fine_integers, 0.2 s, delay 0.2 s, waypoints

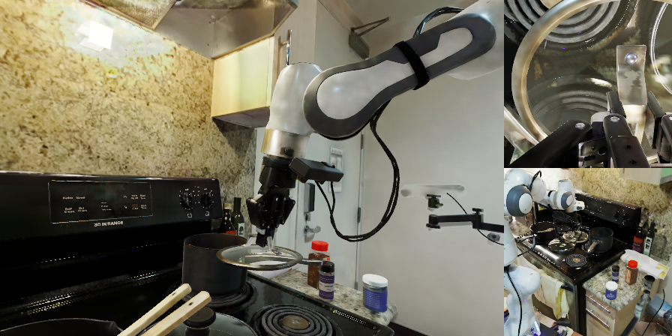R 555 42 235, 18 -4 -98, 25 97 1, 18. Camera 343 525 360, 46 -89 3, -89 -46 5
55538,4201,23458,3699,29298,-210,1815

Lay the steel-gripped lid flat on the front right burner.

50178,3687,18458,3980,29134,-394,0
